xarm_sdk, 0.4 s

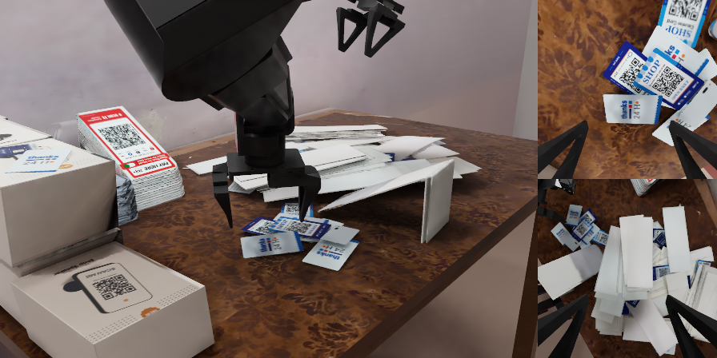R 425 -77 260, 16 37 -91, 91 -41 -1, 99. L 331 243 52, 8 -9 -99, -60 -80 3, 99. Camera -189 734 358, 68 -65 -33, -69 -72 -1
right.set_servo_cartesian([425.1, -77.3, 260.0, -179.5, -23.8, 65.4])
right.set_gripper_position(838)
left.set_servo_cartesian([331.2, 242.5, 51.8, 178.6, -7.1, -36.7])
left.set_gripper_position(839)

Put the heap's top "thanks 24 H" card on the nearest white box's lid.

right.set_servo_cartesian([428.9, -78.5, 262.9, -180.0, -24.2, 65.5])
right.set_gripper_position(850)
left.set_servo_cartesian([327.4, 244.5, 40.4, 178.1, -5.9, -36.1])
left.set_gripper_position(847)
